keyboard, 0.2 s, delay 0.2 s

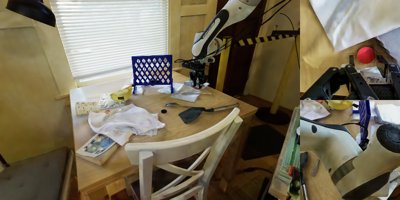R 301 446 981, 0 100 -1, -58 1 82, 43. Camera 470, -3 48 88, 100 6 0

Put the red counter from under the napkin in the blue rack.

> x1
